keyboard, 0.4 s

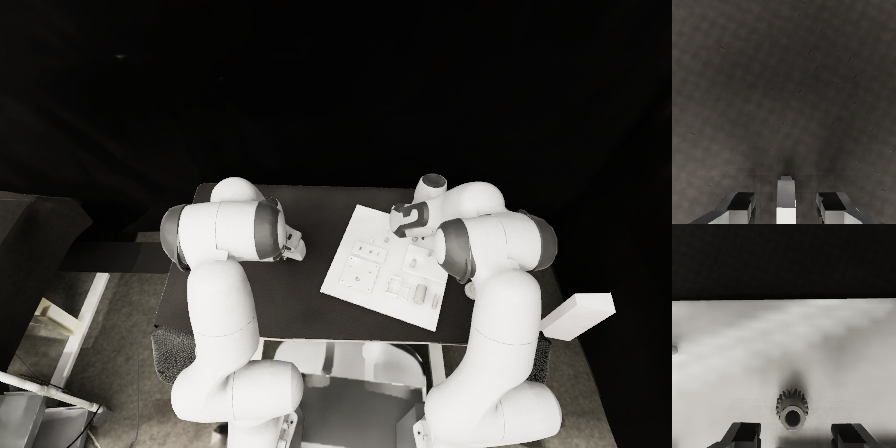R 290 1105 725, 0 100 -1, 94 -1 -35, 38. L -193 1126 655, 0 100 0, 95 0 -31, 34. Camera 1152, 1 82 57, 100 -1 0

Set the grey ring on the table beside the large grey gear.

R> f6 s1 z2 L> x1
